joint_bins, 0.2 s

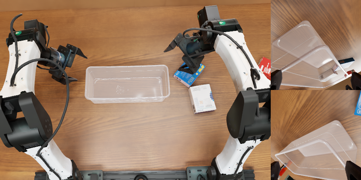R joints 6 114 97 -65 -33 49, 404 -120 159, 9 56 -83, -60 -63 -49, 85. L joints 10 114 95 -72 33 -48, 387 225 147, 8 -54 -84, 83 -42 36, 86. Camera 30 31 907, 33 -1 -94, -3 -100 0

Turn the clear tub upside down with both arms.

127 127 121 135 127 145 226 129 128 125 132 130 129 227
